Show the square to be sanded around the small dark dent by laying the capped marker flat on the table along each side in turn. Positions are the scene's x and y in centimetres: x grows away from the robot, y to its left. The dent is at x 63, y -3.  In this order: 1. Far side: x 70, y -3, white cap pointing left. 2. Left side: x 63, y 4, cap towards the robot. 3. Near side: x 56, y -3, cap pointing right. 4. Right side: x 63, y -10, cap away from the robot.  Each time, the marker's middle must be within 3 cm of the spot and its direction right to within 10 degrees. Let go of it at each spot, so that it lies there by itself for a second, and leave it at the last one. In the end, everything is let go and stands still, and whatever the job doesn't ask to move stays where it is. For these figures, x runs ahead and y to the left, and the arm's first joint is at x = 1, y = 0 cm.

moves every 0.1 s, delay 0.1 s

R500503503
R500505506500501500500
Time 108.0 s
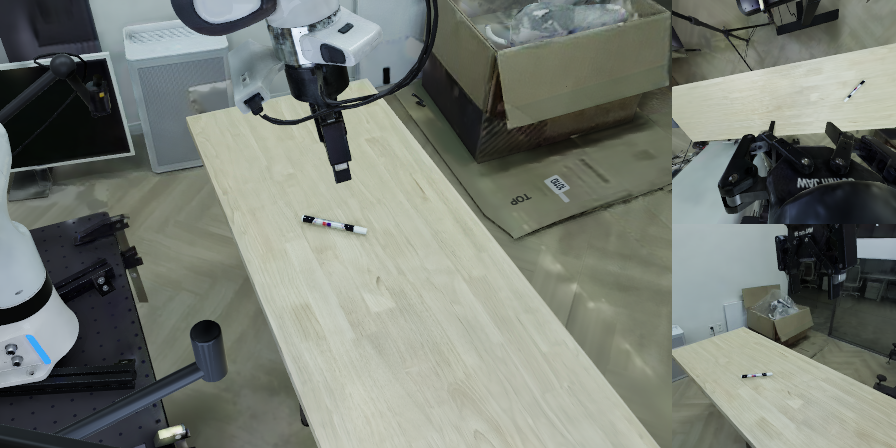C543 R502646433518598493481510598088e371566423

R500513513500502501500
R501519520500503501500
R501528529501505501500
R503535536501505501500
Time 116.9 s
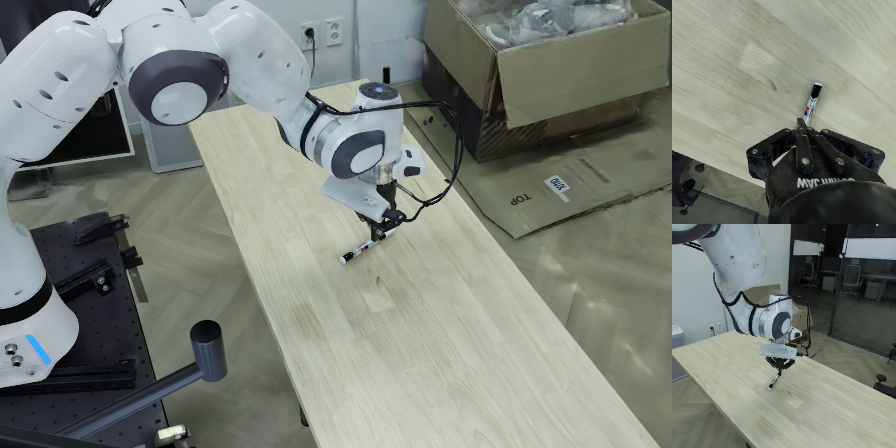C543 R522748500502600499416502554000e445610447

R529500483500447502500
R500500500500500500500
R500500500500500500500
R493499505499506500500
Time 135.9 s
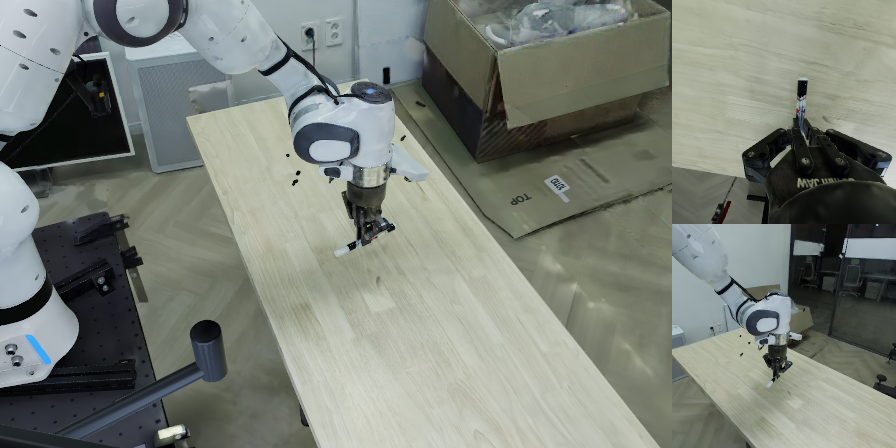C543 R515746498499600501553502415014e427606476

R498523501498513499490
R498523502497508500490
R499521501498504501490
R502518501498502501490e498522516
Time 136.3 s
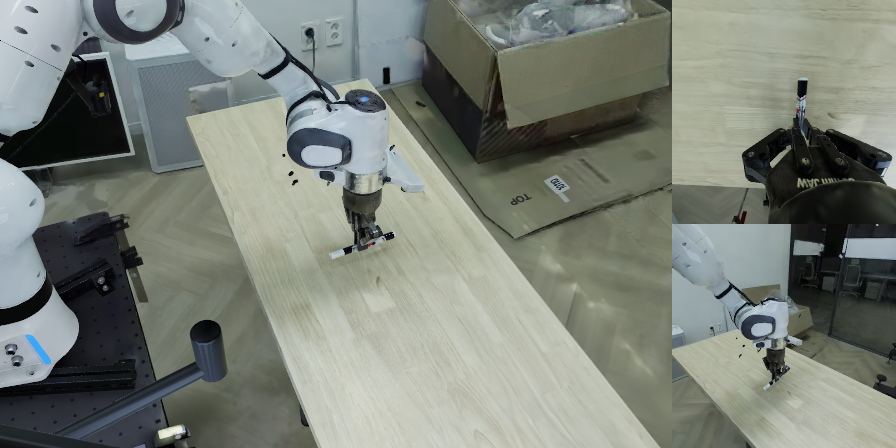C543 R513750498500600501542501409014e424610481

R505516501e497523517
R505515503
R503516505
R502516504
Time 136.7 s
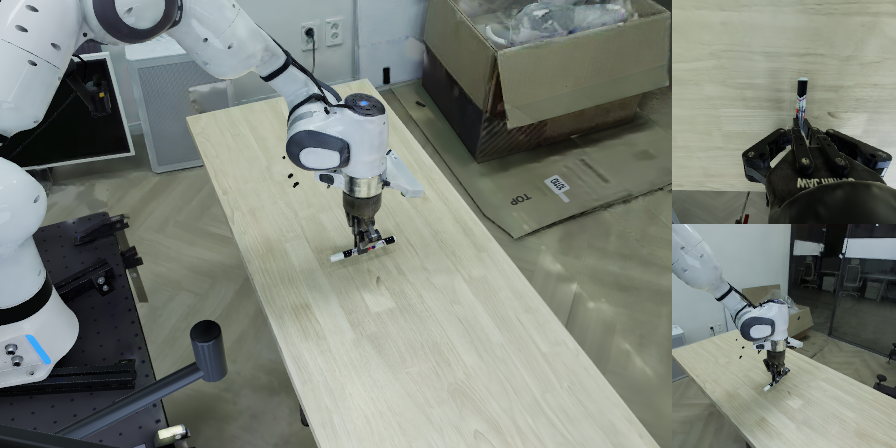C543 R513752497501600501539500408014e422613484

R502514503e499520512
R503513502e498519512
R503512502
R502512503
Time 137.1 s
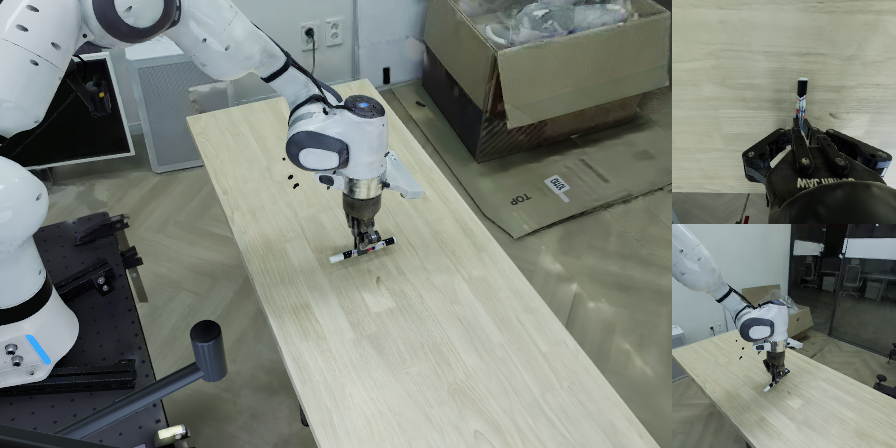C543 R513753497501600501539500408014e421615486

R502512503
R502511502499499501540
R502508501500500501540
R502505500500500500540
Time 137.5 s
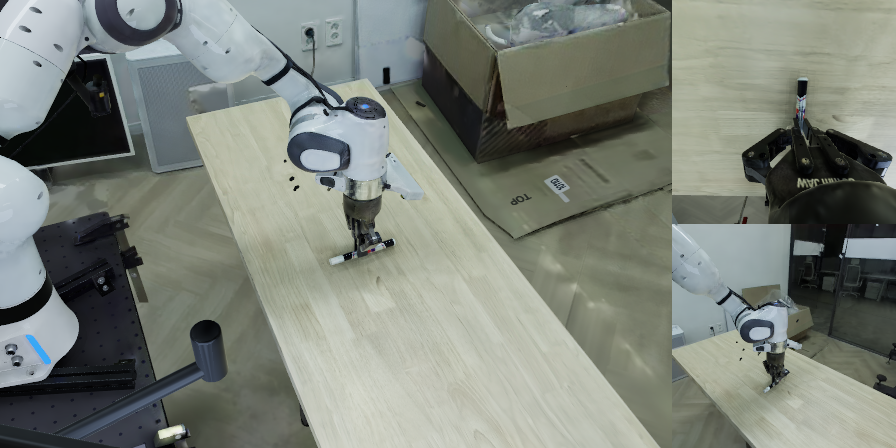C543 R513755498500600500540499408019e421617488

R502502500501500500540e495508507
R501500500501500500533e494507507
R500499499500500500525
R499500500499500500516
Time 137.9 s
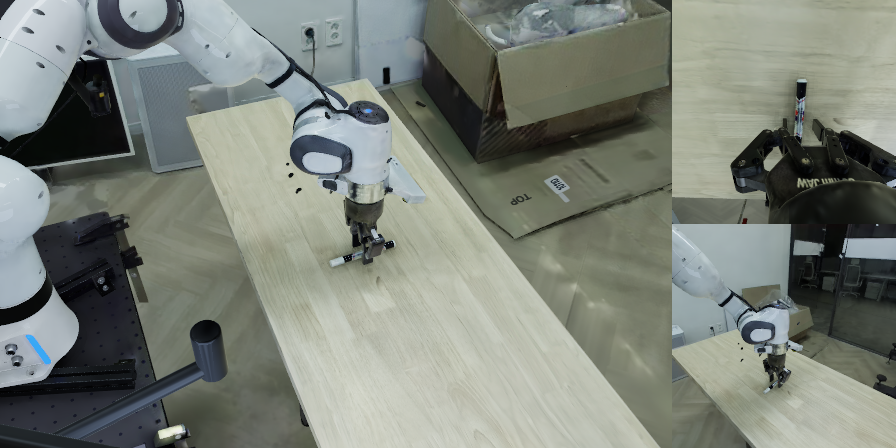C543 R514756498500600501540501408054e421620489

R498500501499500500507
R498500500
R498500499
R498499499
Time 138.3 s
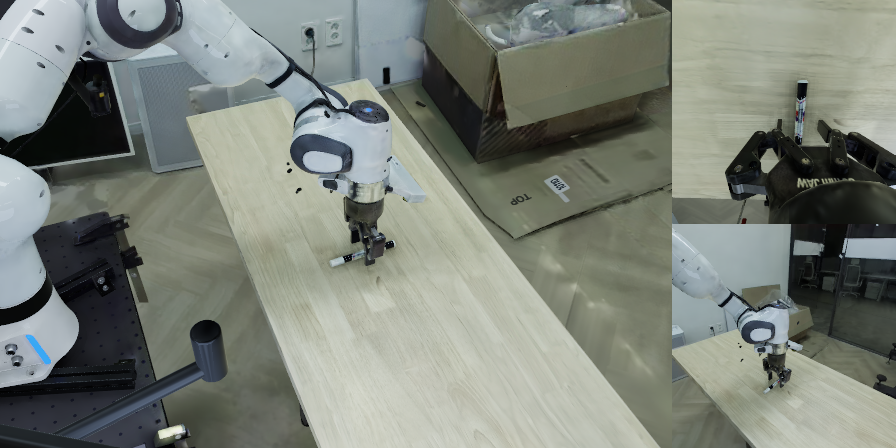C543 R514756498500600500541500409066e420621490

R498499499
R498499499
R498500499
R498500499
R498500499
R498500499
R498500499
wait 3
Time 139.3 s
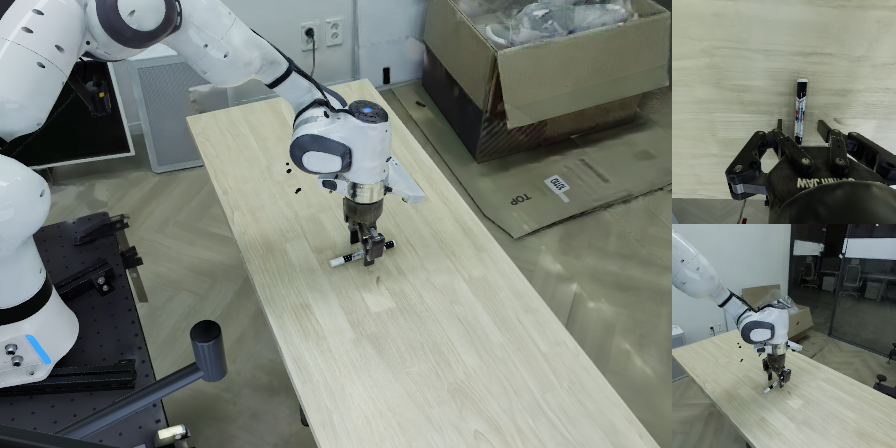C543 R514757498500600499540500408065e420621490

hold
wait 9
R500498500501500499460
R500498500501500499460
R500498500501500499460
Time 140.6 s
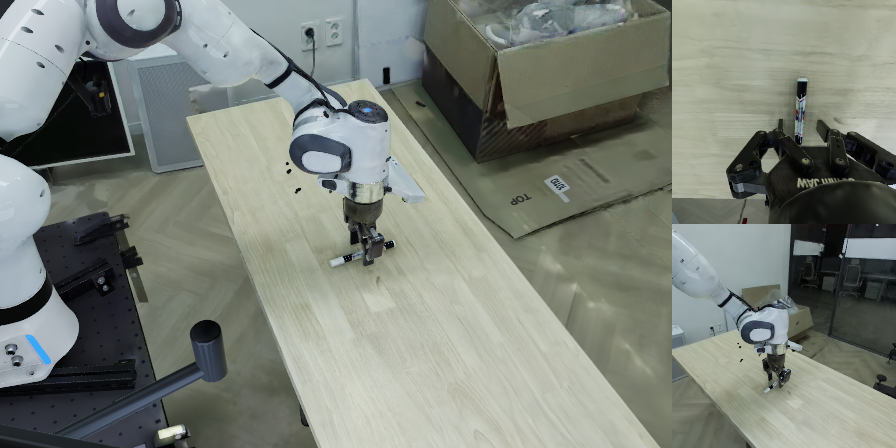C543 R514756498499600500540500408058e420621490

R501499500500500499460
R501500501500500499460
R500501501500499500465
R500501501500499500474
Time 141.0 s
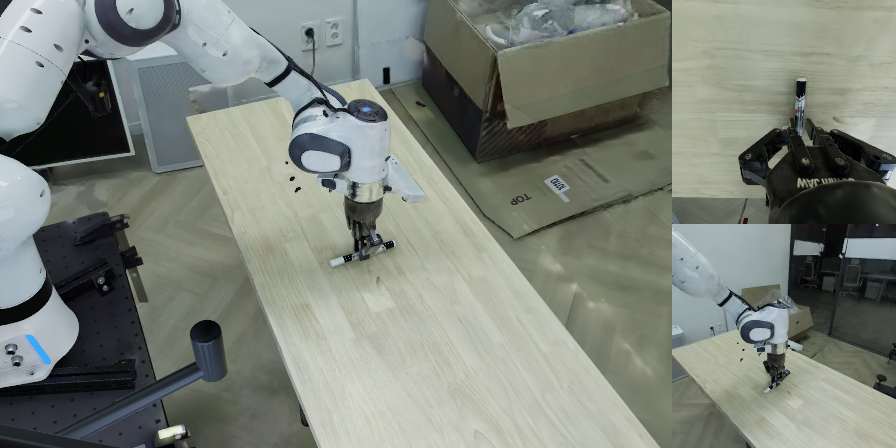C543 R514756498500600500539500408020e420620490

R500501500500500500484
R501501500500500500486
R501501500500500500486
R501498500500500500486
R501494500
R499488496500492500490
R498482492500485500490
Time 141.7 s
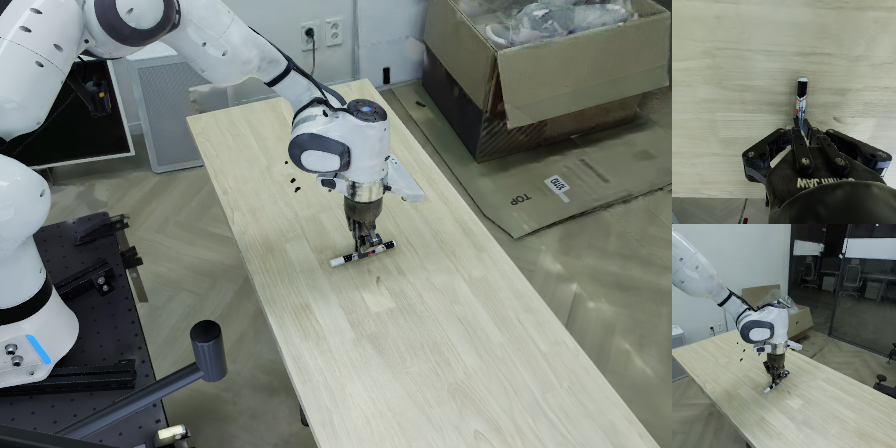C543 R514756498500600500540500408014e419620490

R495478484500472500490
R493476478499462500490
R490480472499452501490
R488484468499446501490
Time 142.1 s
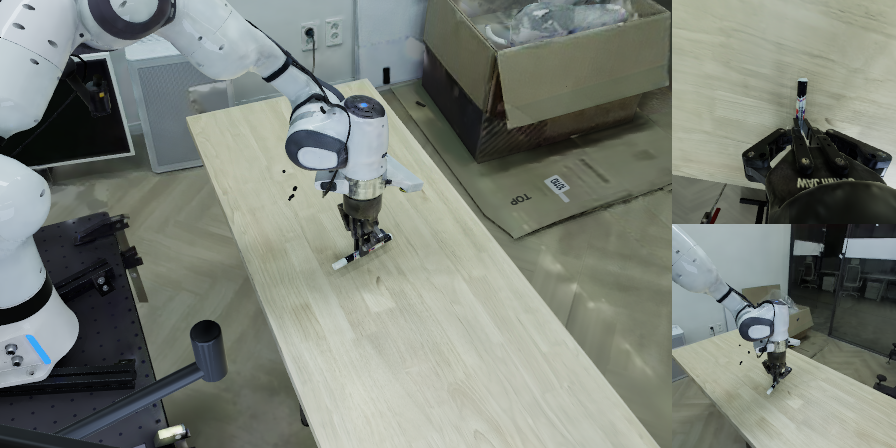C543 R514751495501600500563499423014e419615488

R487489467500443502490
R487493468500441502490
R487496470500443502490
R488497473500445502490
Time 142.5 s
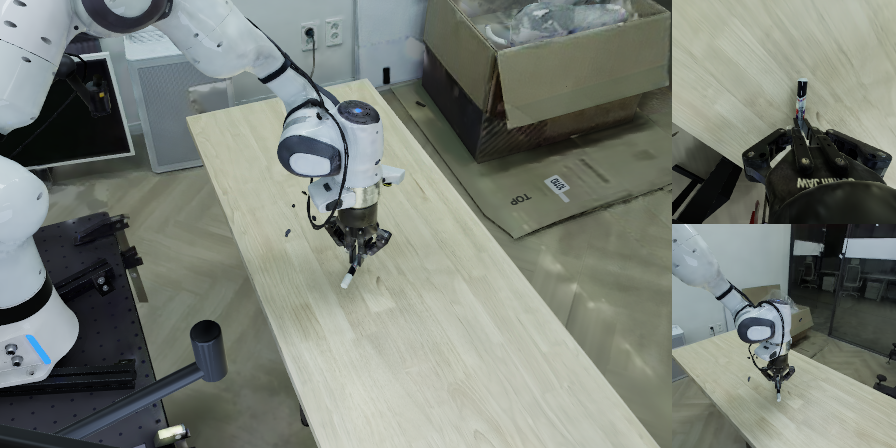C543 R511749485501600499595499468014e420608483

R489501476501451502490
R490503479501455501490
R492506483501464501490
R494507485500470501490
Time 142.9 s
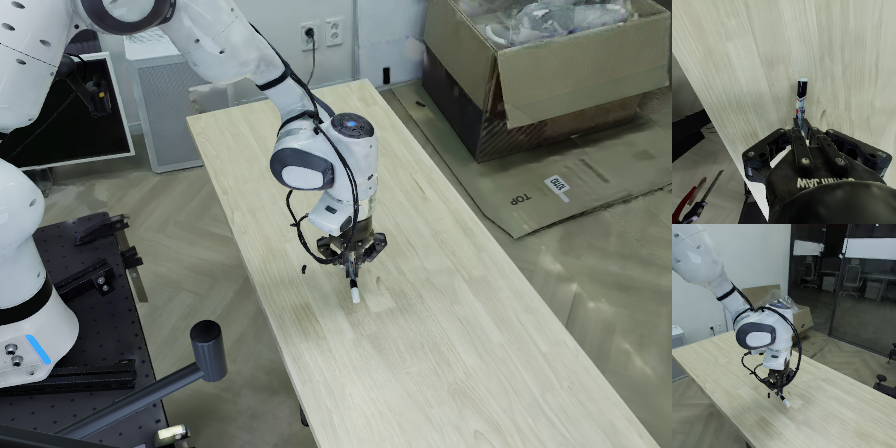C543 R508750478501600500599499516014e423604477

R496508490500479501490
R497508493500485501490
R498508496500491501490
R499508497500494501490
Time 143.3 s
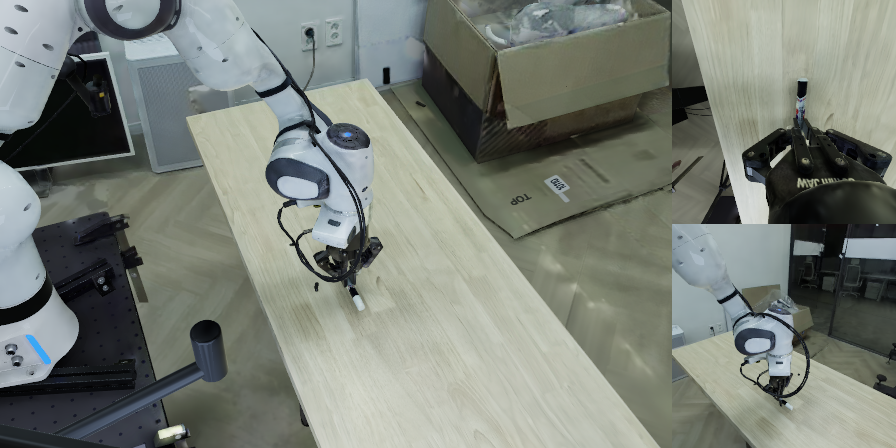C543 R507753475501600500593499536014e426604474

R501507497499497501490
R502507496
R502507496
R502508495
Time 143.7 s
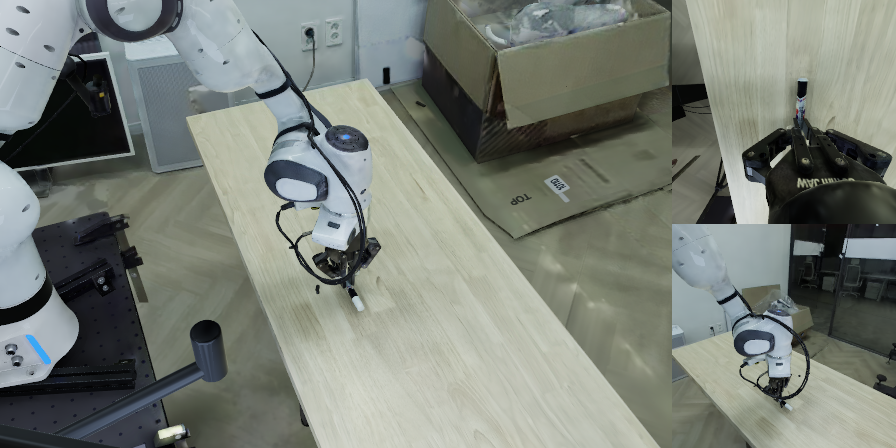C543 R506753476501600501592499539014e426604474

R502508495
R503508495
R503508495499498501540
R503508495499498501540
R504508495499499501540
R504506497499499500540
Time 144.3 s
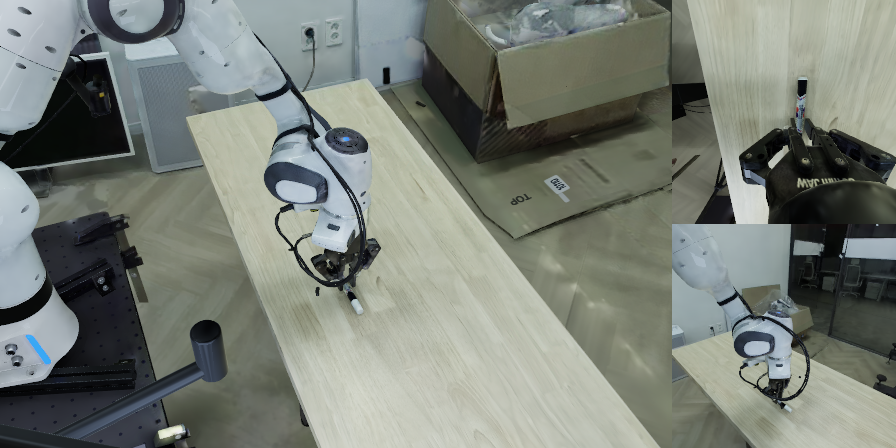C543 R505755475500600500592500539027e427604473

R505505500500500500534
R504504503500500500525
R504503504500500500516
R504502503500500500507
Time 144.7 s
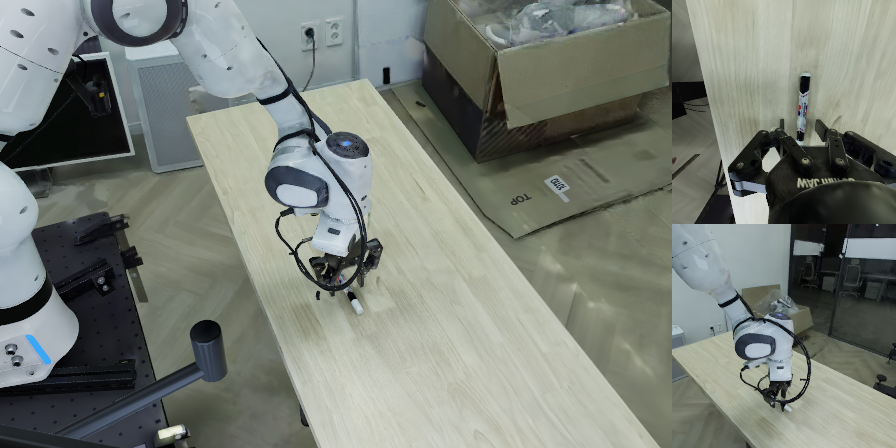C543 R506756474500600500592500540062e428605473

R504502503
R504501502
R504501502
R504501502
R503501502
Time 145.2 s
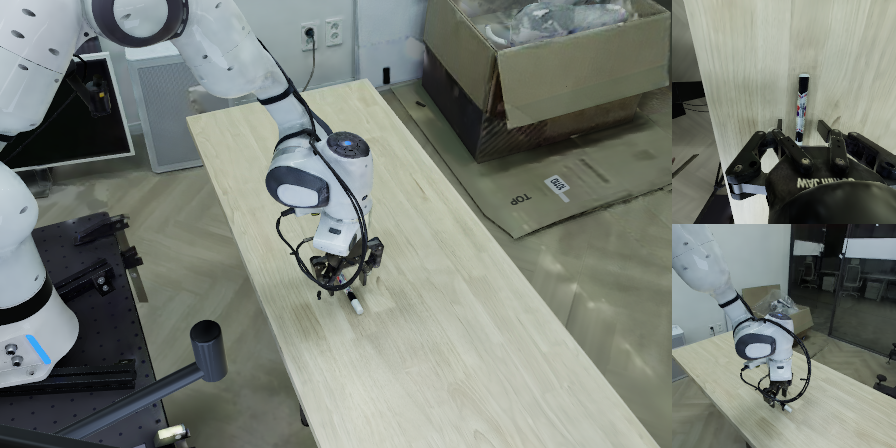C543 R506756474500600500592500540065e428605473

R501501501
hold
hold
hold
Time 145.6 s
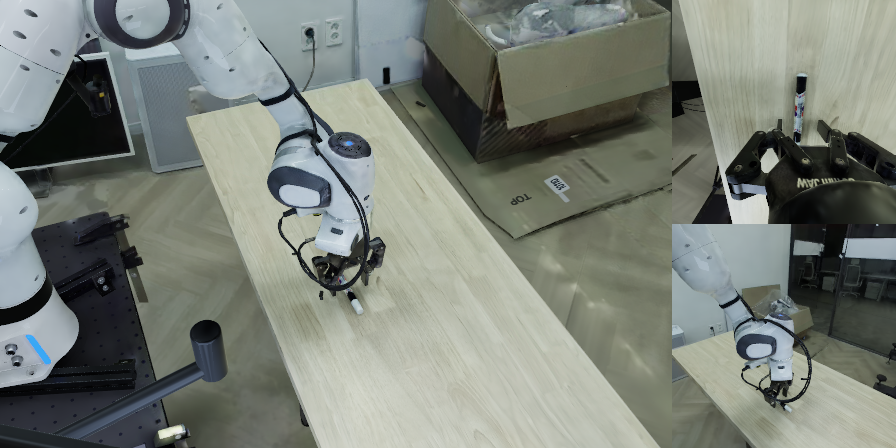C543 R507756474500600500592500540065e428606473

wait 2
R499499500500500501460
R499499500500500501460
R499499500500500501460
R499499500500500501460
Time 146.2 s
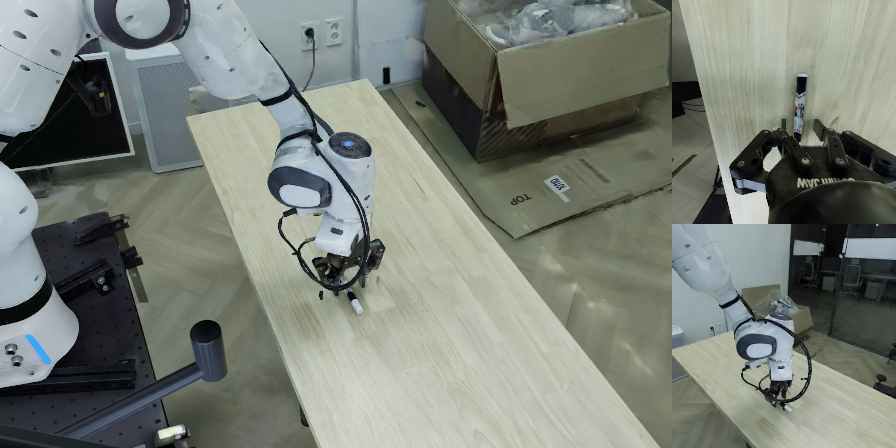C543 R507757475500600500592500540048e428606473

R499499500500500500460
R500499500500500500465
R500499500500500500474
R500499500500500500484
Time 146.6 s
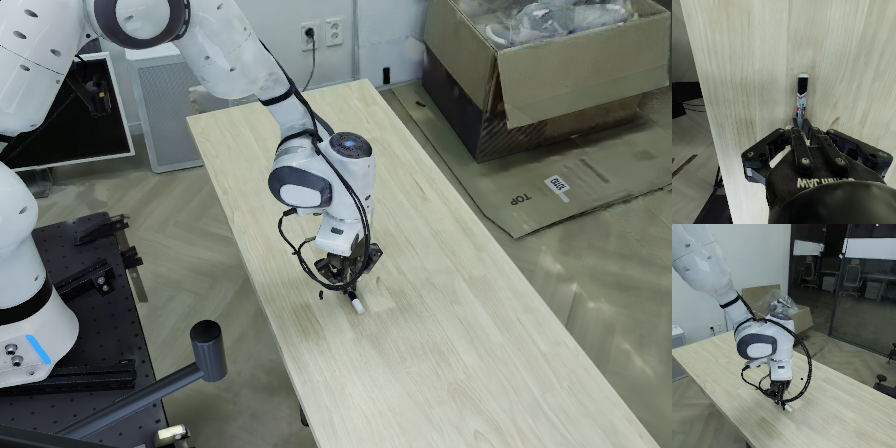C543 R507757475499600500592501540015e428606473

R500499500500500500486
R500499500500500500486
R500495500500500500486
R500491500
R503485498500493500490
R507480497500486500490
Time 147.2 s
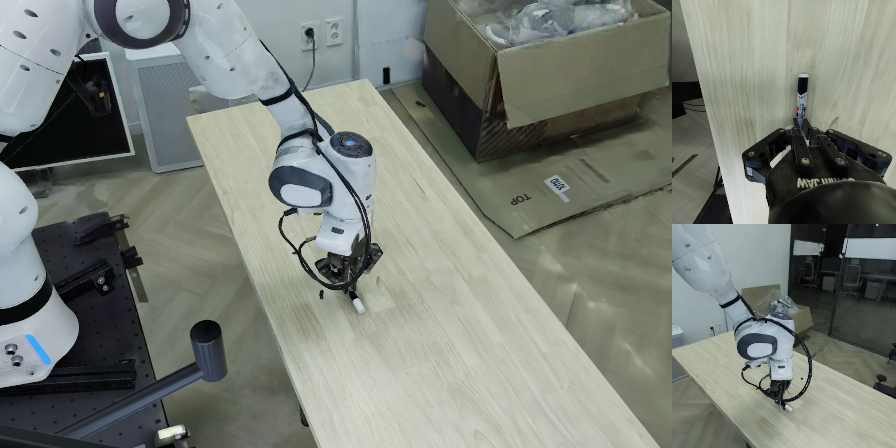C543 R507756475500600500592501540014e428606473

R513477496501472500490
R519477494501461500490
R524481492501452501490
R527486491502446501490
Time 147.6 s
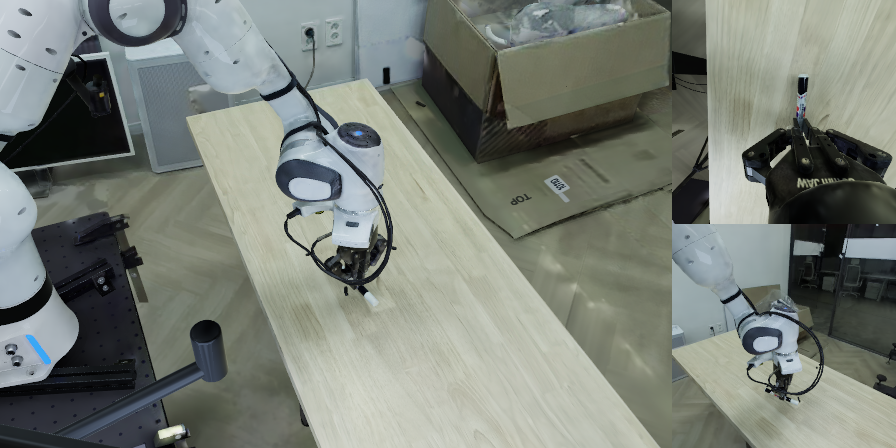C543 R511751473500600498578501563014e429604470

R528492493502442501490
R529496495502440501490
R528500496502442501490
R528504498502444501490
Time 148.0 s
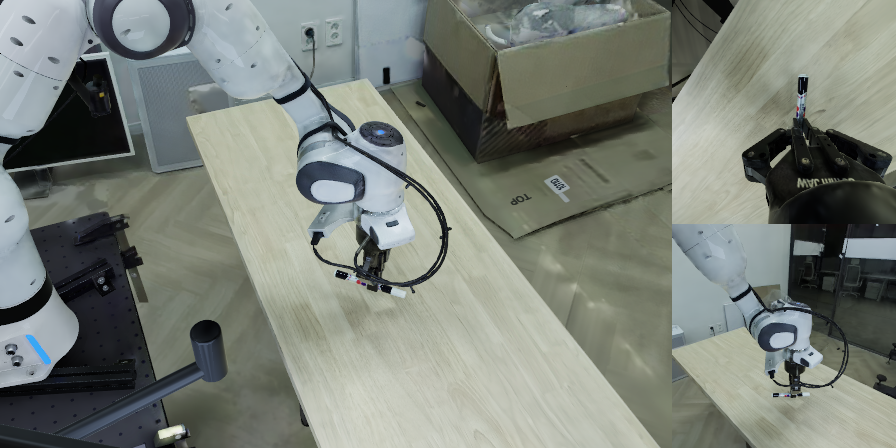C543 R520748469500600498533502595014e434603463

R526509499502450501490
R524514500501455501490
R520518502501463500490
R517520503501469500490
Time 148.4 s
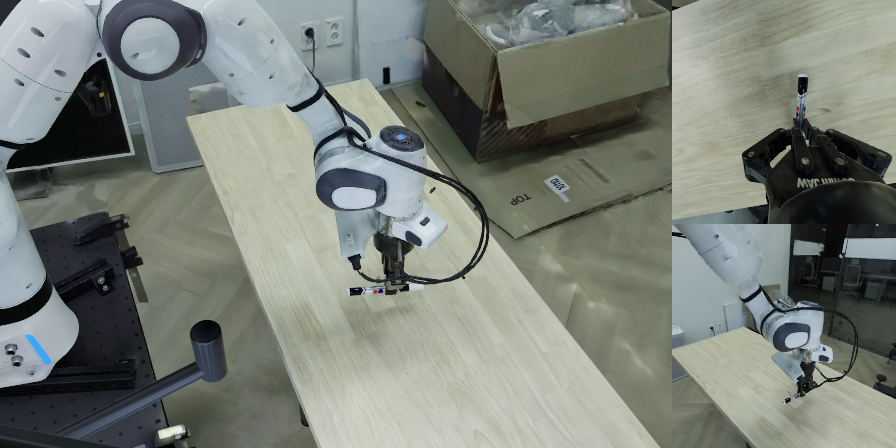C543 R527748466500600499485501599014e439605457

R512520505501477500490
R509519506501484500490
R506517507501490500490
R504515508501493500490
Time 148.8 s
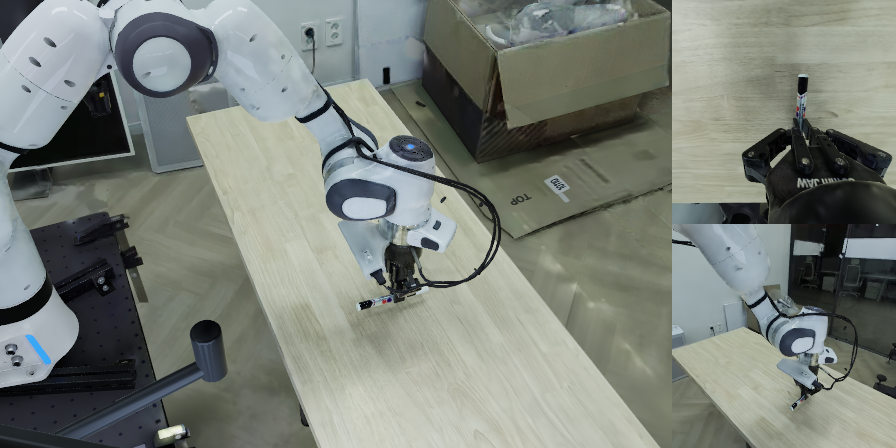C543 R530752465499600499465501594014e442609455

R503513508501495500490
R503511507501496499490
R503510506502496499490
R503509506502497499490
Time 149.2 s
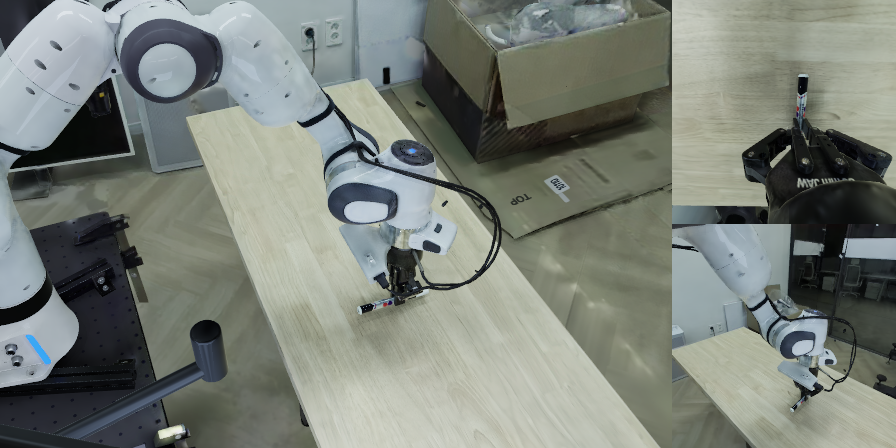C543 R530754466499600498463501593014e443611455

R503508506502497499490
R503507506501497499490
R503507506501497499540
R503507507501497499540
